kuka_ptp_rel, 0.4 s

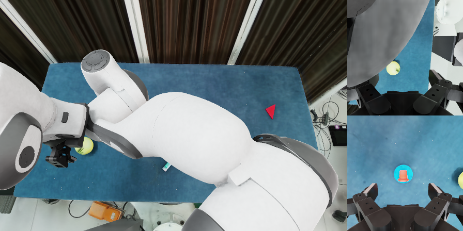R joints 28 29 15 -105 -9 132 144, 485 179 136, 0 0 -100, -62 78 0, 85. L joints -1 -41 1 -153 0 112 44, 326 253 316, -1 -1 -100, -100 -1 1, 85. Camera 189 -17 897, 36 2 -93, 5 -100 0

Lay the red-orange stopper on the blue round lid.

END
